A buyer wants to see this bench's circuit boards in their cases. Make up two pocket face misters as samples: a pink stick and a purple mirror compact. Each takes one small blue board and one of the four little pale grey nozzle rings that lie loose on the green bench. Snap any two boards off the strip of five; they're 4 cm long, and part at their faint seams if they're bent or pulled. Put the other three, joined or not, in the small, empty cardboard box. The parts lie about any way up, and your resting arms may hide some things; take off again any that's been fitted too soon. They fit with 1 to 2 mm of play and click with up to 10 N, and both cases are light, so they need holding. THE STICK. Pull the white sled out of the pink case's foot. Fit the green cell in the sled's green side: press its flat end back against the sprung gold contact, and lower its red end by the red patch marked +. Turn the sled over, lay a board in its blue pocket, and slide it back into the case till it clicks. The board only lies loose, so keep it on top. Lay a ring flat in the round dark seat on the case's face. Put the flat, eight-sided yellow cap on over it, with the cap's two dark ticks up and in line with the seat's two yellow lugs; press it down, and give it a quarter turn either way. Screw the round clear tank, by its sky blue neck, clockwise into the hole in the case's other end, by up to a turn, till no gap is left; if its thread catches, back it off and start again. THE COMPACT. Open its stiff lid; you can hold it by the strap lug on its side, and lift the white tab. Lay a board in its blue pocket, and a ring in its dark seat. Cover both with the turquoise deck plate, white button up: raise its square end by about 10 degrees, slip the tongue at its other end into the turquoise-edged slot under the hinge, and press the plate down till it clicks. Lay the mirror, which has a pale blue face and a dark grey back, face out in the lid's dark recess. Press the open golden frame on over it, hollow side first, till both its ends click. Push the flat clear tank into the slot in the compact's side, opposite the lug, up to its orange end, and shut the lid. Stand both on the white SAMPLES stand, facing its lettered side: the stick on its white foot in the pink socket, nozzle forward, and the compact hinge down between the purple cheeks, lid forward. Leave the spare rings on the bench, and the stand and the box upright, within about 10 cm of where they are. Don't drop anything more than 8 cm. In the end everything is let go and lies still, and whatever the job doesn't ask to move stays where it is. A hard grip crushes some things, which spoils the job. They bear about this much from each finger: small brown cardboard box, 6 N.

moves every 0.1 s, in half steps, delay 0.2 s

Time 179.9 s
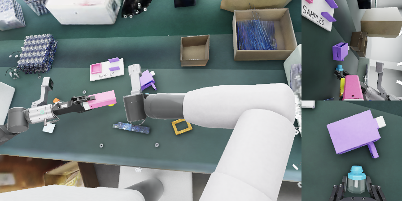C568 R463683314496592538599500511037e537588270 L417652306590531529527405518040e322587229

R500500498500500500488
R500500498500500500488
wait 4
R500492500
R500484502 L502500500
R503464514496500504490 L504502500
R507450526494500506490 L506502500
R514442549490500510490 L506502500498498500490
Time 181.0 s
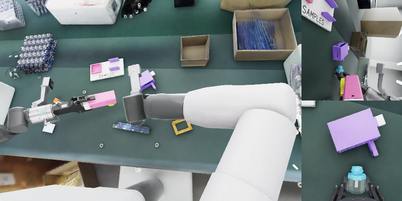C568 R463681313495593535599501511034e538587270 L417652306591531529527405518040e322587229

R519446559487500513490e525492485 L506500498
R523452567490504510490e519504485 L508500498
R521462559487504515490 L506502498
R521464559483500517490 L506502498
R527460571487502515490 L508502498
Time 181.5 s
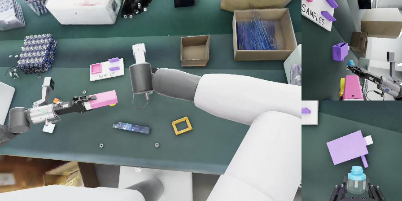C568 R466670323486596525599511511034e542584268 L418652307590532529527405518040e322587229

R523460565497496514490e500514498 L510502498498498498490
R517462555503490514490e504522492 L510502498
R509476530511484515490 L510504496
R505482516523480513490 L510506496
R502488500525478511490 L510504496496498500490
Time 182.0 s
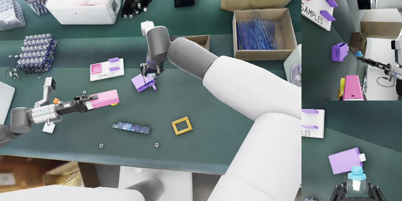C568 R471662336472594518595525517034e543585267 L420652307590531530526405519040e323588229

R500488498527476511490 L510504496
R500488500529476511490 L510504494e504514492
R502488498527478513490 L510504496e504516492
R502488496527478513490 L510502496498500498490
R504490498527478511490 L510502496
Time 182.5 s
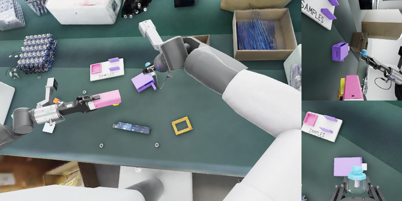C568 R470658338458584533586526544034e552587258 L422653307590532531527406520040e323590229

R502492496526476509490 L510502498496498498490
R502490498528476509490 L510502498
R502490498529478511490 L510502496
R504492498527478511490 L510504496
R504494498526476509490 L510504496
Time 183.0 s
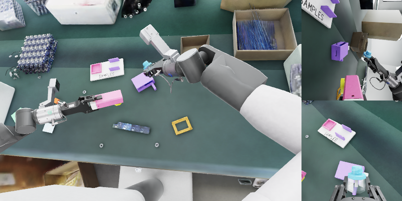C568 R470655338441569542571519568034e558587251 L424653307590531531525406522040e323592229

R506492502526478509490e507516480 L510504496
R506492502527478511490e505520484 L510504496496498500490
R506492502527478511490 L510504496e504516492
R508494504528480509490 L512502495e506518492
R506494504528480509490 L512502495
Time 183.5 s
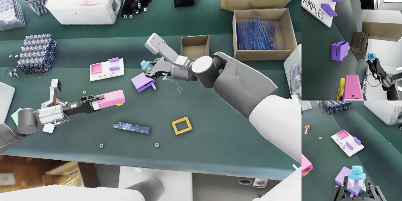C568 R469651337425551543552505585034e561589246 L426654307589532532525406523040e324593229

R506498498524476507490 L510502496
R506498494522476505490 L510502498498498498490
R509504486518478495490 L522502497496498498490
R513512473513476487490 L534502492492498496490
R514512467509476482490 L555492487490498494490
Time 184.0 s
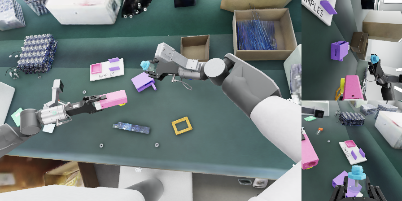C568 R470650335414537534531486594034e560592247 L429654307589532532525406525040e325597228

R518514467505480476490 L569488487486496495490e522550499
R513506473503486482490 L561486487490498494490e524548495
R511504469503484482490e508492492 L559482487490498492490
R514512463503480478490e508492490 L561484485486498495490
R511506471503486484490 L555480485488498493490e550578466
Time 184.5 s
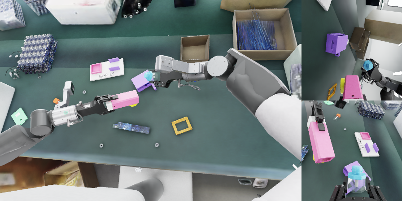C568 R473654327416550521512478597034e561589246 L441653304589532531522408534040e330606228

R513508471503486482490 L536482490492498492490
R512510467503482480490 L524490493496498496490
R511508471503484482490 L520490493496500496490
R505502488504492490490 L512496495
R506500490502494492490 L504496498
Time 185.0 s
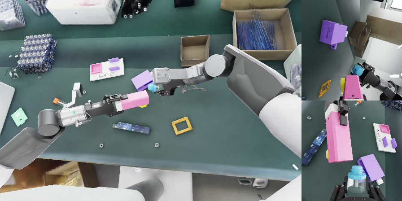C568 R476658317423564510492476597034e562587245 L451650302590532530518410541040e339619223

R507504486502492490490 Le517518481
R507504486502492492490 Le523524477
R506502490502494492490
R506500492502494492490
R502498494502496496490 L500504498
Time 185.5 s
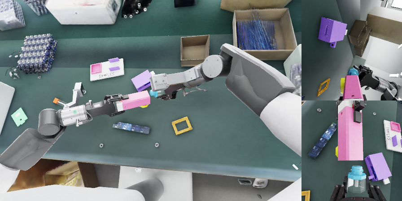C568 R478660313429570505483476596034e563585244 L452649302590531530517411541040e343624219

R504500496502496496490 L502500498e527524479
R506502494502496494490 L500500498e531528474
R504502494502496494490
hold
hold
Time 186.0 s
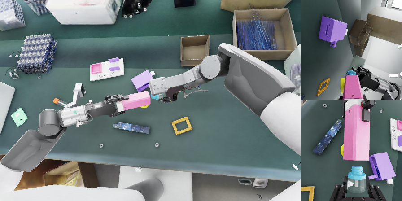C568 R478660311431573503479476595034e563585244 L452649302590531529517411542040e345626217

R502496502
R502496502
hold
hold
hold
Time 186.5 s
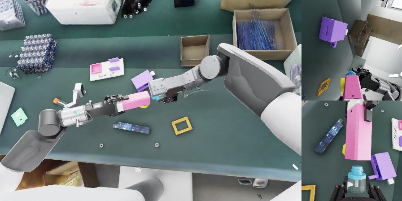C568 R479660310432573503478476595034e563584244 L452649302590531529517411542040e346626217

hold
R496496498
R490494496500500498490
R488492497502502498490
R486490497502502498490
R492494496
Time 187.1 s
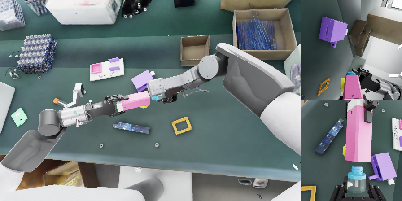C568 R477659310433574504478476595034e563584244 L452649302590531529517411542040e346627217

R496496500
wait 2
R498498500
R496498498
R492498496
R490496496
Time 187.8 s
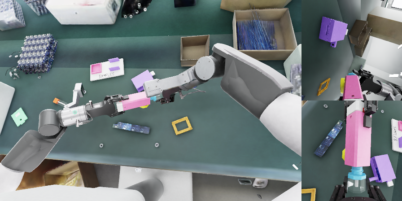C568 R476658309434575504479476595034e563583244 L452649302590531529517411542040e346627217

R494498498
R492498498
R490496496
R490496496
R492498498
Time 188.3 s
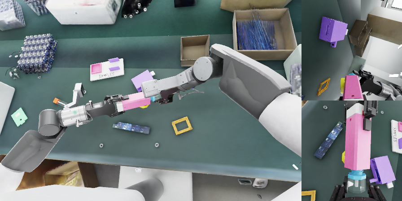C568 R475658309434575504479476595034e563583244 L452649302590531529517411542040e346627217

R494498498
R496498498
R496498498
R496498498
R496498498
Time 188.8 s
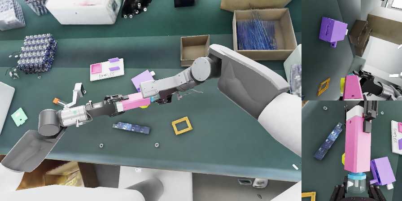C568 R474658309434575504479476595034e563583244 L452649302590531529518411542040e346627217

R496498498
R496498498
R496498498
R496498498
R496498498 L502500500531510511490
R496498498 L500500500561520519490
R496500496 L500500498567524521490
R496500494 L500502496567524523490
R496500494 L500502496567524523490e496496498
R496500494 L500502496567524523490e490492502
R498500496 L500502498567524523490
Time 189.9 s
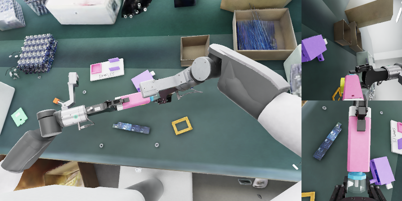C568 R474657309434575505479476595034e563583244 L452649302590531530537408484040e344625217

R498500496 L500502498567524523490
L500502498567524523490
L498502498569524525490
L498502500569524525490
L498502500567524523490
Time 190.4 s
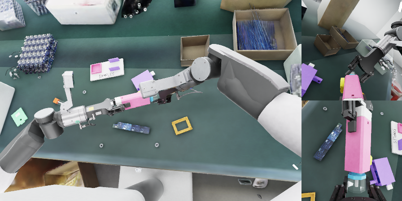C568 R473657309434575504479476595034e563583244 L452649302590531530542447426040e340621220

L498504500567524523490
L496504500569524523490
L498504502569524523490
L498504502569522523490e496494508
L498502502569522523490
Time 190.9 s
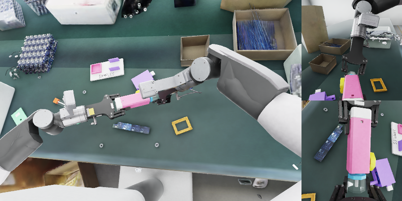C568 R473657308433575504478476595034e563583245 L452648301591530529527513404040e336616224

L498502502567522523490
L498502504567524523490
L498502504569524523490
L500502504569522523490
L500502504569522523490
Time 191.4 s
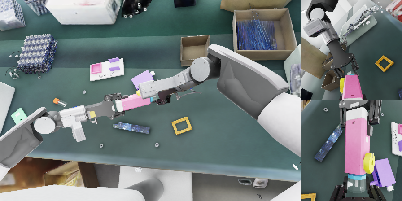C568 R473657308433574504478476595034e563583244 L452649301591531529495576435040e335614227

L502502506569524523490
L500502506567524523490
L500502504567522523490
L498500504567522523490
L498500504569524523490
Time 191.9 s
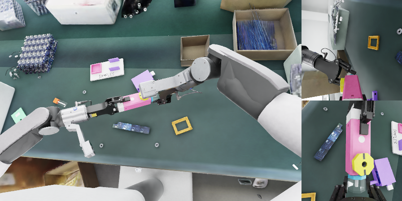C568 R473657309434575504479476595034e563583244 L453649301590531529470595491040e335614229

L498500504569524523490
L502502504569524523490
L502502504569524523490
L500500504569522523490
L498500502569522523490
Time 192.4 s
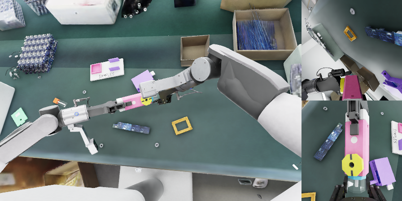C568 R474658309434575504479476595034e563583244 L453650302590531529457566562040e334611232

L496498502569524523490
L496498502567524523490
L498500502567524523490
L500500502569524523490
L500500502539514512490
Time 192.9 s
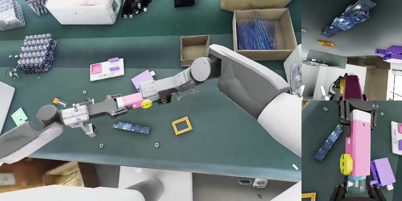C568 R473657309434575504479476595034e563583244 L453649302590531529466511593040e332608235

L498500502508502504490
L496498502
L498498502
L500500500
hold
